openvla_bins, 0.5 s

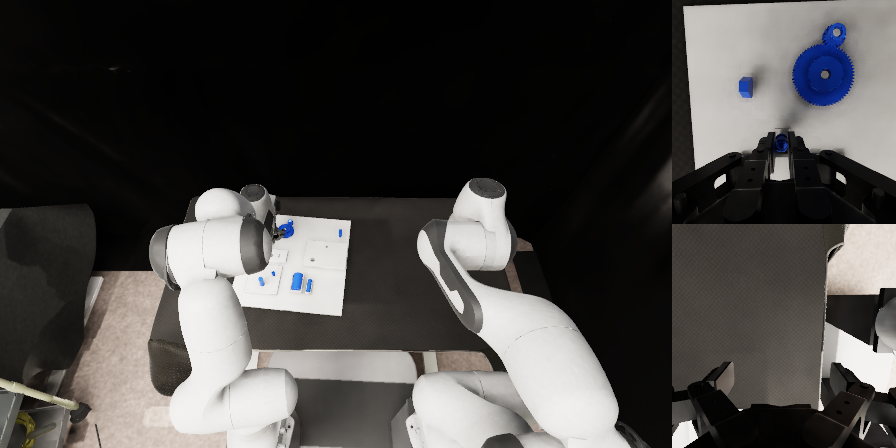R 292 124 1004, -1 60 80, -1 80 -60, 85. L -238 57 1370, -1 45 90, 99 10 -4, 11. Camera 1202, 0 -57 -82

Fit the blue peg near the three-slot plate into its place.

128 128 128 128 128 128 255 128 129 130 110 129 128 0
